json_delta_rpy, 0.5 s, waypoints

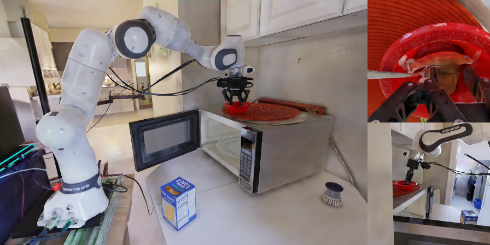R 699 274 352, 17 24 -96, -78 63 2, 43. Camera 287 -615 537, 14 95 -27, 99 -15 -4

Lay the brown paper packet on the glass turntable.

{"arm": {"position": {"x": 4.5, "y": 3.8, "z": -3.9}, "rotation": {"roll": 0.3, "pitch": -1.1, "yaw": -1.2}, "grip": 0.02}}
